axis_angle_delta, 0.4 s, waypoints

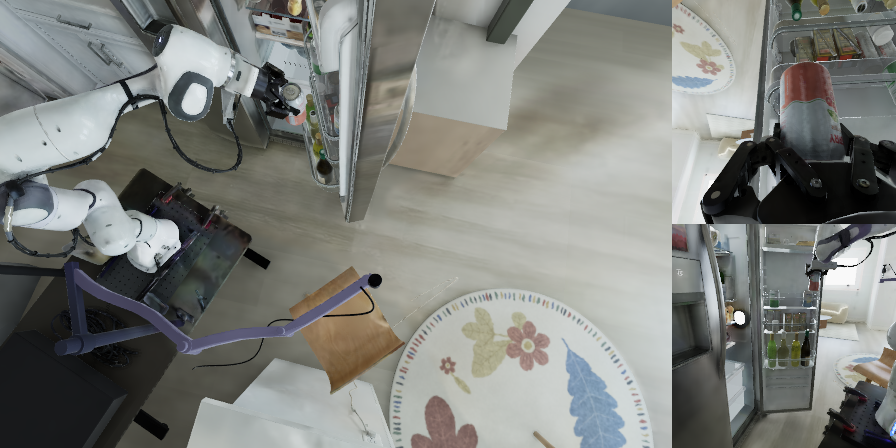R 368 555 1275, 54 43 -72, -62 79 0, 67. Camera 727 164 2054, -11 19 -98, 86 51 0

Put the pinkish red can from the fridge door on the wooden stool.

position: 4.3 -9.4 1.3; rotation: 0.23 -0.39 -0.89 3.7; gripper: 2.6
